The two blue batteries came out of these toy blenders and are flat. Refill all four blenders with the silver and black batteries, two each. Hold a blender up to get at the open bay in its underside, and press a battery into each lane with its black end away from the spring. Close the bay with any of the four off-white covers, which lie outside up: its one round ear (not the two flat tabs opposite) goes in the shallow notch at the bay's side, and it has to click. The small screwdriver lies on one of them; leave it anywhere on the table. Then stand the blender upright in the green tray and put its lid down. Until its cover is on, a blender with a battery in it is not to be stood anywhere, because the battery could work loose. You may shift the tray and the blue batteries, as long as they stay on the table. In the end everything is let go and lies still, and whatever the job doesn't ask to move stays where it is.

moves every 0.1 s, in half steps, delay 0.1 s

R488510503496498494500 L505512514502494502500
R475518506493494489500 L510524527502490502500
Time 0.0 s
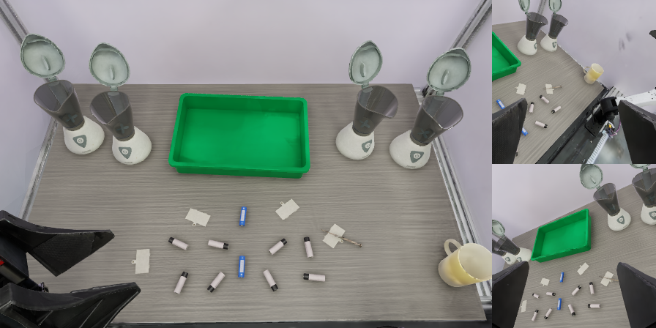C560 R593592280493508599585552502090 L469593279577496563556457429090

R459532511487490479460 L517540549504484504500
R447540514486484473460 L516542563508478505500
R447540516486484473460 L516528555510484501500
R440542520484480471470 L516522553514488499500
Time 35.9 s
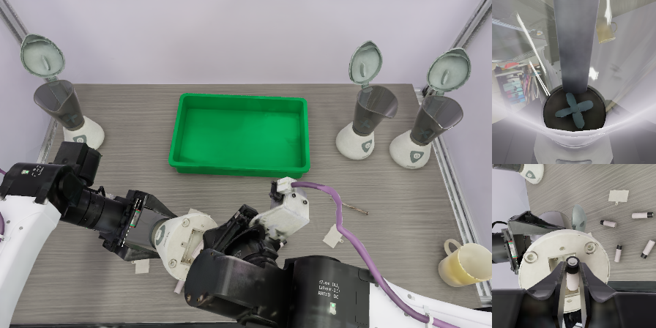C560 R490630298470554578575564485014 L471649302571570496532472591061

R497544510499496492490
R502542506499498492490
R502542500497498492490 L502498498
R500540494496496494490 L504494496
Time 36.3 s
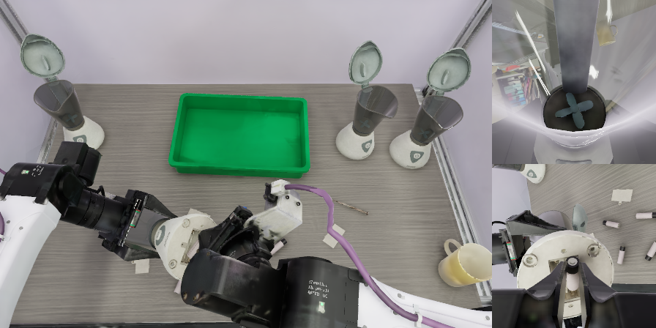C560 R489632298469554578574565485014 L470650303570571497532472590061

R495542480494494494490 L506494496
R490546467490492495490 L506492496498500494490
R483550455484488495490 L506492496498500494490
R482552449482486495490 L506492496498500494490
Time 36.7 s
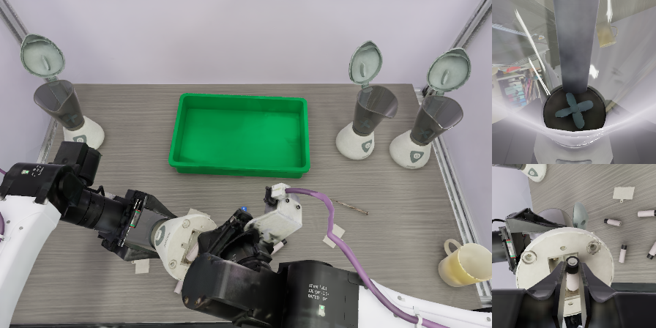C560 R488633297468553578573566485014 L470650302570572496533472590061

R481552451480484493490 L506492498496498494490
R478552448476478494490 L506492502498498494490
R476552446472474494490 L506492504498498494490
R473552450468468494490 L506492504500498494490
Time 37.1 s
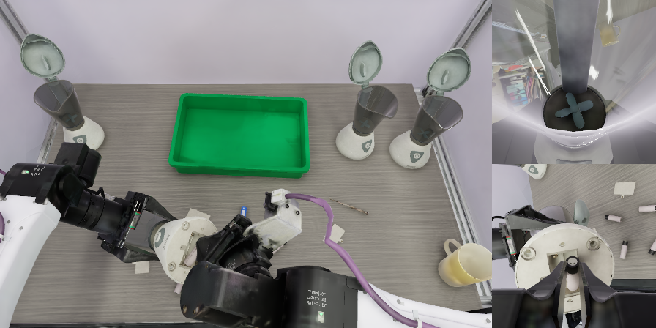C560 R488633296467554578573567484014 L470650301570571495534473590061

R471552452462462495490 L506492504498498494490
R469556456462458495490 L506492504498498494490
R469558456464456495490 L506490506500498494490
R471560460468458494490 L506492506
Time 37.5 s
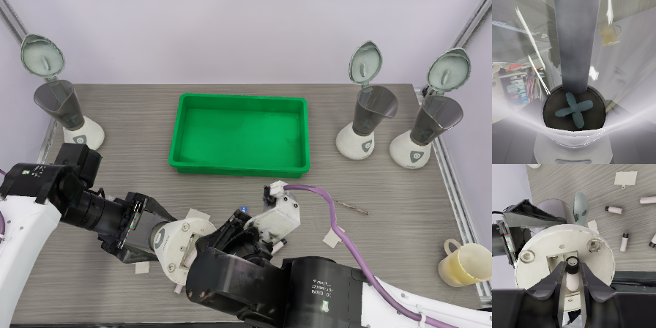C560 R487634296462559571573567484014 L470650301570571495534473590061

R470560464470460494490 L506492504
R472560464472464494490 L504492504
R473560460474468494490 L504492504
R473560456476472494490 L504492502
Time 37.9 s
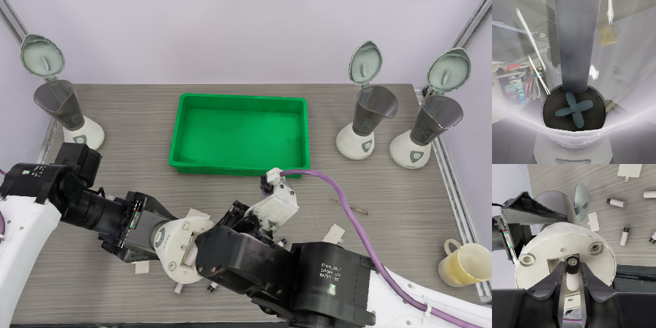C560 R487634297457561566573567486014 L470650302570571495533473591061

R475560456478476492490 L504492500
R475560456478476492490 L504494500
R475560456478476492490 L504492500
R475560456478476492490 L504494500
R475560456478476492490 L504492500
R475560456478476492490 L504492500
R480544471482480493490 L504492500
R483528487485482491490 L504492500
R486518497489484489490 L504492500
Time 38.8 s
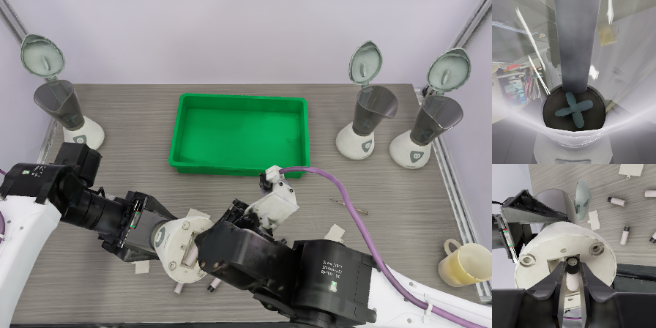C560 R487634298456562565574567487014 L470650302570571496533473591061

R492510505491488489490 L504494500
R490516501493490491514 L502496498
R488520497490492495508
R486524495490492495507 L498502496
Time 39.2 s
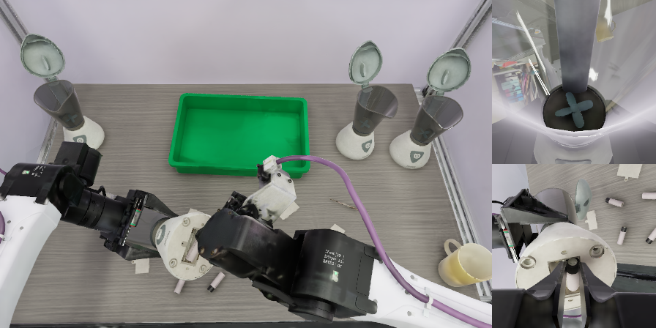C560 R487632299456563564575565488023 L471648303573568497530472591061

R488526495492492495500 L494506496502502506490
R488524495492492495500 L494506496502502506490
R486524495492492497500 L494506496502502506490
R488522495494494498500 L494506496502502506490
